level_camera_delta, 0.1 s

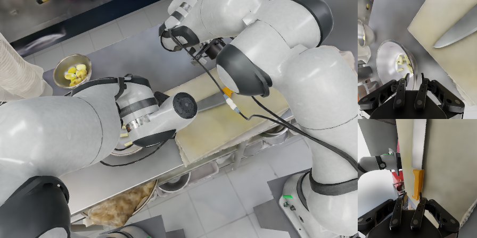R 114 804 514, 61 58 -53, -29 79 54, 42. L -222 819 304, -46 87 14, 84 48 -24, 40. Camera 886, -13 91 39, 99 14 0

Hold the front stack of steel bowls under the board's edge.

R500500500501500501501 L500500500500500500501
